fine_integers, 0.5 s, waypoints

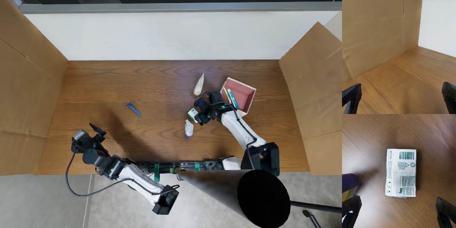R 297 -145 96, 25 26 -93, 70 -71 -1, 84. L 167 447 237, 71 70 -9, 70 -71 0, 92. Camera 21 39 903, 33 -1 -95, -1 -100 0
29663,-14543,9619,-27256,-11207,-5040,8369,16666,44657,23680,-18495,-7563,-16922,9200

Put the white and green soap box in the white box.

31977,-12635,2171,-27332,-11045,-5153,8432,16666,44657,23679,-18502,-7565,-16919,9200
